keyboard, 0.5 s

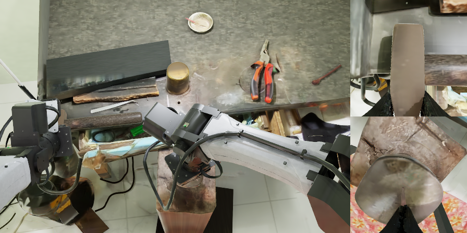R 27 792 222, 0 100 0, 87 0 49, 3. L -295 812 316, -6 84 54, 99 0 11, 26. Camera 836, -1 91 41, 100 1 0

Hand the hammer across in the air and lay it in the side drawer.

R> a1 r2 x3 L> r4 s1 x26
